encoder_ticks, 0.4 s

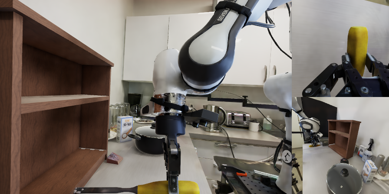R joints 34 8 -13 -143 32 147 -14, 416 201 137, -10 26 -96, -13 95 27, 34. Camera 424 530 354, 19 -98 -4, -98 -20 5
2433,2141,1901,417,2416,3716,1883,34

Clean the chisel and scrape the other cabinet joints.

2416,2260,1948,553,2438,3700,1879,0
